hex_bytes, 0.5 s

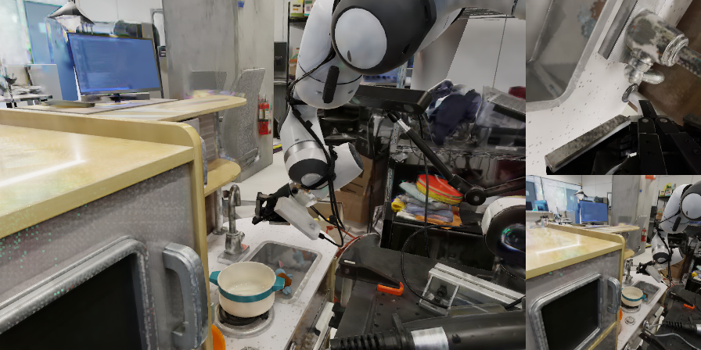R -19 421 899, -68 63 37, -72 -67 -18, 1. Camera 515, 0 31 95, 100 0 0

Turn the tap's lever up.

7B9821A2E7B07C77E8FEC
